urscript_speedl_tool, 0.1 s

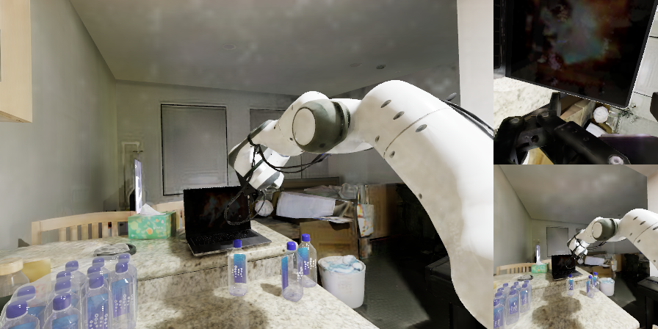R -5 111 1104, -38 48 79, -32 -87 38, 89. Camera 439, 0 -1 100, 100 3 0

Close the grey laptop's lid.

speedl(in_tool([0.001, 0.035, 0.087, -0.03, -0.03, 0.01]), a=5)
rq_move(0)
